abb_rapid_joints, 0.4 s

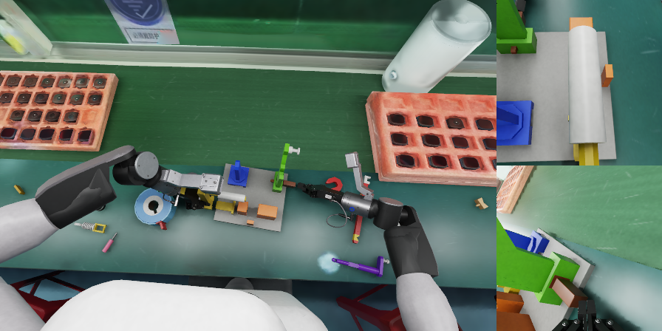R joints -10 40 -6 -82 50 38 49, 363 -192 26, 36 82 -44, 35 -55 -75, 0. L joints -47 59 75 -113 -15 32 -53, 299 99 73, -6 -45 -89, -99 12 0, 20. Camera 142 -32 841, 33 1 -94, 4 -100 0
T_ROB_R: MoveAbsJ [-10.4,39.7,-6.1,-82.3,49.8,38.3,49.1], vmax, fine, tool0;
T_ROB_R: g_MoveTo 0.0;
T_ROB_L: MoveAbsJ [-46.5,58.7,75.0,-112.7,-15.1,31.9,-52.9], vmax, fine, tool0;
T_ROB_L: g_MoveTo 20.0;

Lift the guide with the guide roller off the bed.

T_ROB_L: MoveAbsJ [-48.1,59.6,73.8,-114.6,-16.0,33.7,-54.6], vmax, fine, tool0;
T_ROB_L: g_MoveTo 4.7;
